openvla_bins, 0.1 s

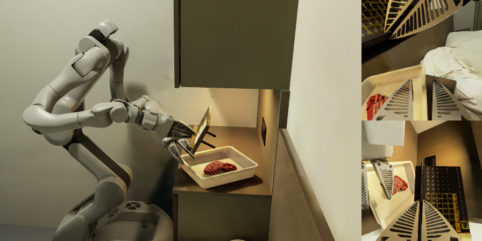R 50 58 1605, 88 29 38, 43 -83 -35, 5. L 28 167 1660, 50 65 -57, -86 41 -29, 47. Camera 822, 0 -94 -34

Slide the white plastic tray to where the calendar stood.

128 128 128 128 128 128 0 129 134 132 128 128 128 103
